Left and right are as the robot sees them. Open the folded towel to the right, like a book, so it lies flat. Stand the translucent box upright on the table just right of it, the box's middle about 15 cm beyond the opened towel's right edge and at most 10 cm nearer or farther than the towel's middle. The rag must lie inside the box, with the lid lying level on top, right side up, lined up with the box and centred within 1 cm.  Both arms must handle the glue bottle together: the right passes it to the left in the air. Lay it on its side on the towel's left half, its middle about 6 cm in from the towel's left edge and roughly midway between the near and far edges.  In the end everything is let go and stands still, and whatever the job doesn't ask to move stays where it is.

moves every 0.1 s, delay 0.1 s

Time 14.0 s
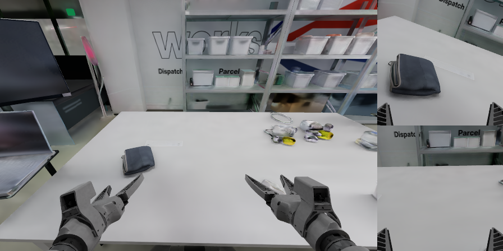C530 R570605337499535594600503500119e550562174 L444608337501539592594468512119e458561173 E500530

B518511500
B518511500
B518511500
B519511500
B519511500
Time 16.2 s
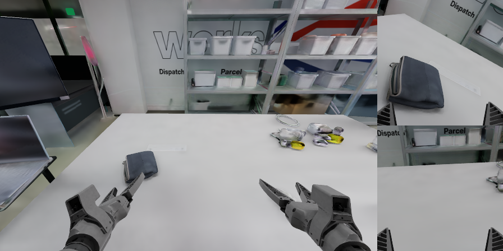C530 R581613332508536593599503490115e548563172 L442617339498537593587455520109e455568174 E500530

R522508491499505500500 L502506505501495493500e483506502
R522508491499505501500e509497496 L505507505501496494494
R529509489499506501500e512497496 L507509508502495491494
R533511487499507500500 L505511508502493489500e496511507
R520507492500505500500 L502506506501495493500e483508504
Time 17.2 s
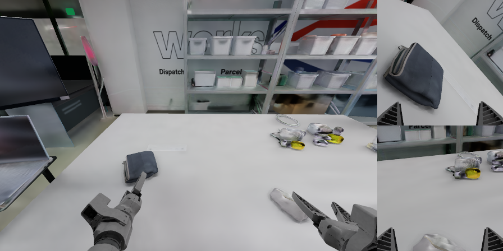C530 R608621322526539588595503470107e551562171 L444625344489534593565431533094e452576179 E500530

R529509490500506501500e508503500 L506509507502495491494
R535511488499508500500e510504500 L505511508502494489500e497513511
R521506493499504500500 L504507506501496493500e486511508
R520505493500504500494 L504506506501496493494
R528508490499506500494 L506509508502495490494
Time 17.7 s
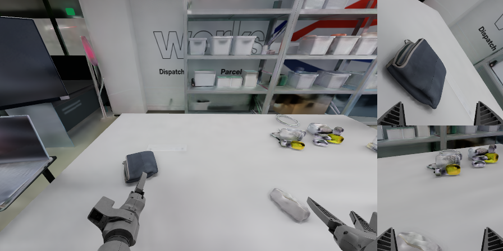C530 R621625317534540585592503461106e553564172 L445629347486534593552423536087e449581182 E500530

R535510488499508501500 L506511508502493489500e501513512
R521507493499505501500 L504506506502496493500e491511510
R521508492500505501500e508503501 L503507506501496494493
R529509489500507500500e510505502 L505509507501494491493
R535510488499508500500 L506511508502493489500e503513514
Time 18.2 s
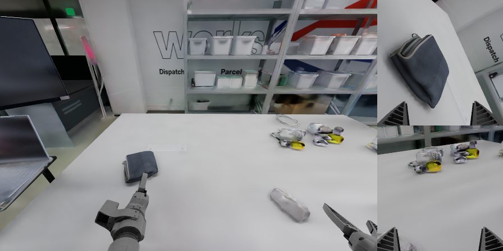C530 R634628312543541581588504452100e554567173 L447633350482534593537415538077e449585187 E500530

R522505494499505500500 L503507506501496493500e491511511
R521507493499504500494 L504507506501496494494
R515505495500503500494e504504502 L505504504501497495494e494508509
R507504498e502502501 L503502503e485507508
R514504496500503501500 L503505504501498496500
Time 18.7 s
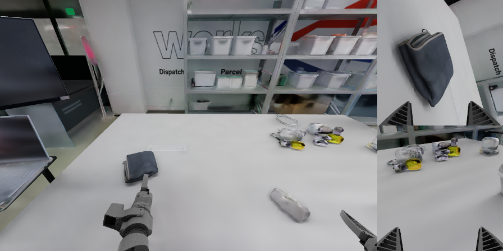C530 R644631308549542576583502445094e556570174 L447636352479534592524411539069e449589191 E500530

R513505495500503501500e502505503 L505505504501498496500e494507508
R521507492499505500500 L505507506501496493500
R515505495499504500500 L503505504501497495500
R507503498e503503502 L504503503500499497494e494505506
R515505495500503501500 L505505504501498495494
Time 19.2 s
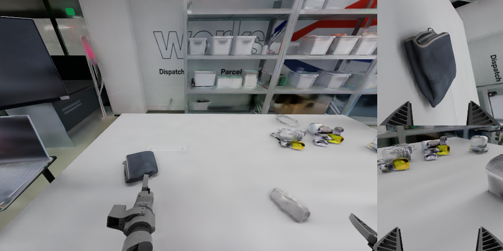C530 R651633306553542573580502440094e558572176 L448638353477534591516409538068e447592195 E500530

R514505495e504505503 L504504504501498496500e494507509
R507502498e502503502 L504502502e490506509
R514505495499503501500 L504505504501497495500
R514506495499503500500e503506504 L504506504500498495500e497506509
R507504498e501504503 L503502503e491505509
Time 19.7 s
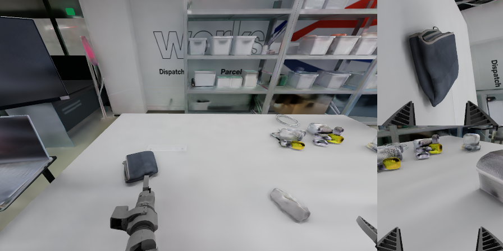C530 R657635304556543571577503437094e559574177 L449640355476535591509408538063e444595198 E500530

R515505495500503500500 L503505504501497495500
R514505495500503500500 L504504504501497495500
R507502498500502500494e502504503 L504502503500499497493e498504506
R515504496500504501494 L504505504501497495493
R514505496500503501500e504506505 L504504504501498496500e498505509
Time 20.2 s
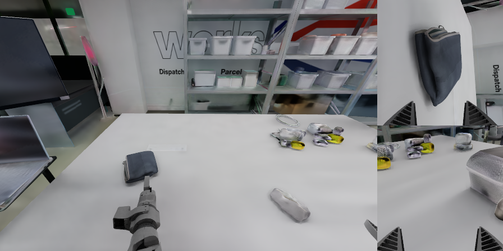C530 R663636301559543568575502434089e560576178 L449642356474536590502407537058e444597202 E500530

R507503498e502503503 L504502502e491505509
R514505495499503500500 L504505504501497495500
R514504495499503500500e504506505 L504505504501497495500e499506510
R520507493500505501500 L505506506501496493500
R515505495500504501500 L503504504501498495500
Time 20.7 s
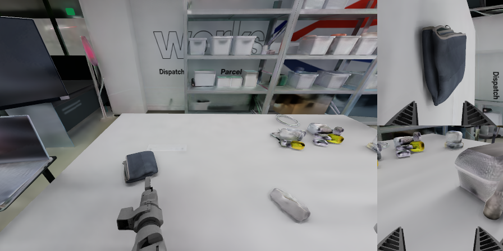C530 R669638299562544565571502430087e562579180 L450644357473536589493407536056e443599205 E500530

R521507493499505500500 L504502503
R529509490499506500500 L503501501
R535511488499507501500 L503501501
R521507494500505501500 L503501501
R520506494500505501494 L503501500
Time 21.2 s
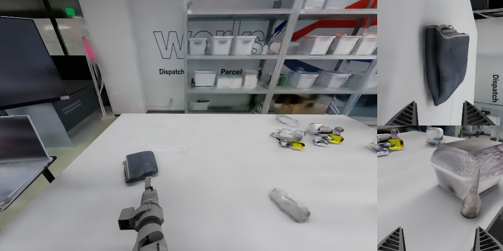C530 R682642294568545558564501423087e565583185 L450645358472537589490407535056e444600207 E500530

R528509490500506501494 L502501500
R532510489499507500500
R520507494499505500500
R516505496500504501500
R518505494500504501500
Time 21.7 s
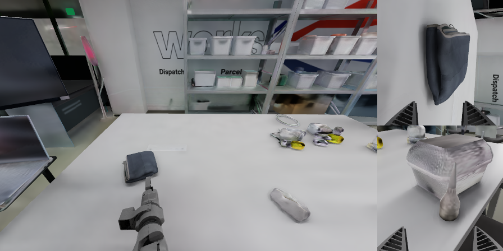C530 R692645290573546551557501418081e569587189 L450645358473537589489407535056e444600207 E500530

R517505494500503500500
R513504496500503500500
R511502497
R510501498500502500500
R508502498
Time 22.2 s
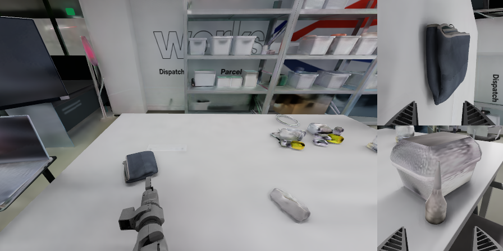C530 R700647287575546547553500415081e572590192 L450645358473537589489407535056e444600207 E500530

R507502498500502501500
R506502498
R506502498
R506503498500501500500
R504502499
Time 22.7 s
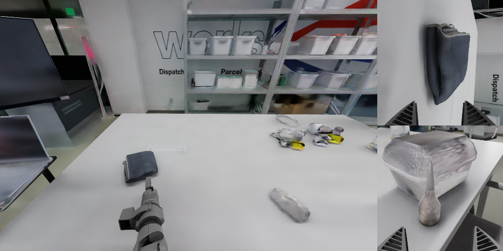C530 R703648286576547546551500414081e573591194 L450645358473537589489407535056e443600207 E500530

R502500500
hold
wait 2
R504501513 L486502503502499501500
R508502526 L471504506504498502500
R505503528 L467504507504497503500
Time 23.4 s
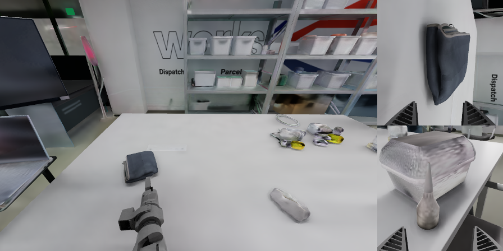C530 R705648289577546545550501414081e575592196 L448646358472535590489406533056e442600207 E500530

R511509522 L468504507505498503500
R519515517 L464505508505498502500
R517513514 L468504506504498502500
R514509513 L468503507504498503500
R512510512 L463504508505498503500
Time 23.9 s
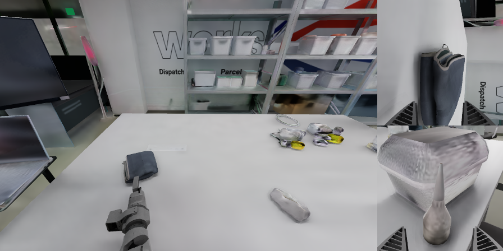C530 R712653297576546545550501414081e582596206 L433648362468527591491404525056e437600208 E500530

R510508510 L468503507505498503500e497501503
R510507510 L476502509503499502500e500502505
R511508510 L479503511502499501500
R512509510 L482501513
R512509511 L487500513
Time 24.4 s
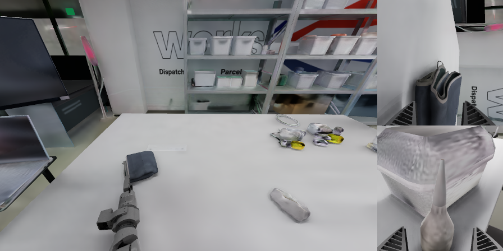C530 R719657301576546545550501414081e586598212 L422650366466521592493402520056e435601211 E500530

R506505508500500500495 L489499512
R501502505500500500495 L489500512
R499502502500500500490 L494493508499500505500
R498502501499500500490 L499485504499501511500
R498502501499499500490 L503480502499502514500
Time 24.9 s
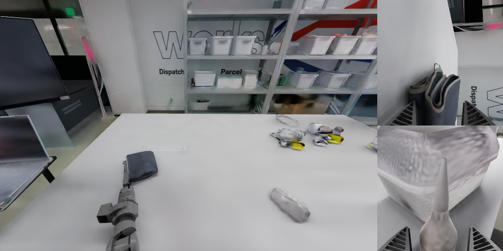C530 R722658303577546545550501413069e588599216 L419649371465519592498402520056e433602215 E500530

R498502502499499500490 L504481502499502513500
R498502500500500500490 L504480502499501513495
R499502499500500501490 L504480502499501514495
R499501499500500501490 L499496500500501512492
R500500500500500500490 L494511497500501508495
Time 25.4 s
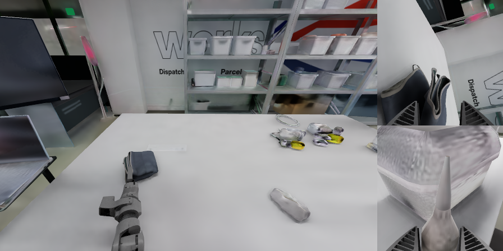C530 R721658303576547545550501414047e588599216 L422641372465513593521405521050e432603217 E500530

R501499500500500500490 L495513497500500505500
R501499500500500500495 L494507504500500504500e505503505
R500499500500500500490 L493505508501499503500
R500500499500500500495 L493503508
R500500500500500500495 L494500508
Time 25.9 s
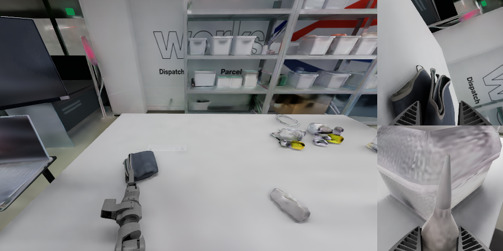C530 R721658303576547545551500414043e588599216 L422646373466510593528406521046e433604219 E500530

R500500500500500500495 L493498507
R500500500500500500505 L493498507
L493499506
L493500506
L494500504
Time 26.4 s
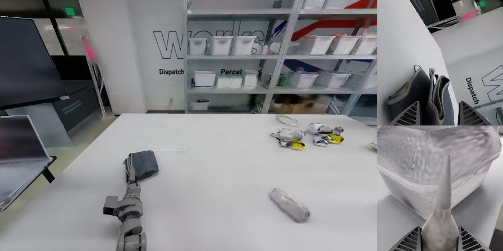C530 R721658303576547545551500414043e588598216 L422646376465510593528406520046e434605222 E500530

L494500502499500501495
L494501500499500501495
L494500500500499501490
L494501500500499501490
L494500500500499501490
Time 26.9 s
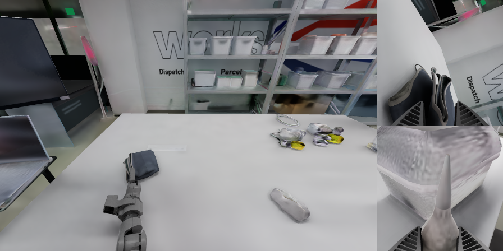C530 R721658303576547545551500414043e588598216 L422647377466510593529406521035e433605223 E500530

L494498500500499501490
L494498500500499501490
L494498500501499501490
L494498500501499501490
L495498499500499500490
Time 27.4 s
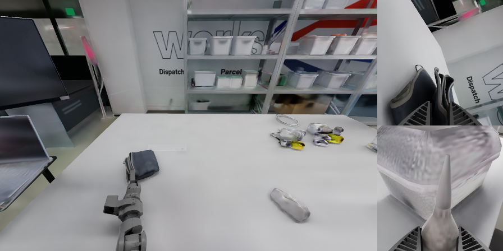C530 R721658303576547545551500414043e588598216 L422647377466510593529407521020e433605223 E500530

L496498499500499500491
L498499500500500500495
L499501499500500501495
L500501499500500500495
L500500500500500500505
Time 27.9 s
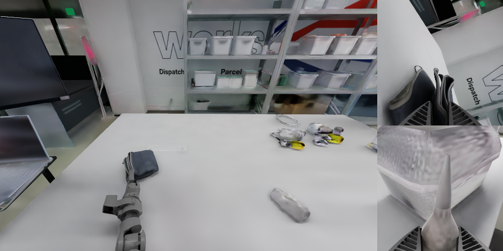C530 R721658303576547545551500414043e588598215 L420647377465510593529407521019e433605223 E500530

hold
hold
R495489495 L503493501497500507500
R490478490 L506486503493500515500
R491469491 L510484504493500515500
R494467494 L509485504495501513500
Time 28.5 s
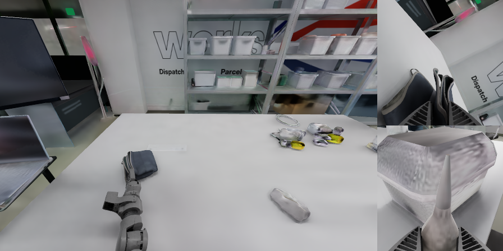C530 R719652301576546545550501414043e587597212 L421644377463511592541413527019e433605224 E500530

R497465497 L510487504495501512500
R494467499500499501500 L511489504495501512500
R490467502500498501500 L513489506495501511500
R488467503 L513490506494502511500
R480474507499496501500 L514490506494502511500
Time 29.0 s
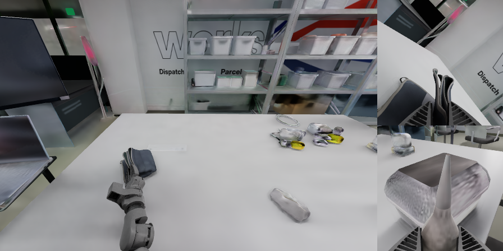C530 R716634301575547546551502414043e589593205 L423637378460511591559427534019e432605225 E500530

R472480510500493503500 L514491505495502511500e502501502
R470483511500493503500 L515492505495502511500
R479489507499495502500 L511495504496501507500
R478491508499495502500 L511495504496502507500
R473489510500494503500 L514493505496502509500
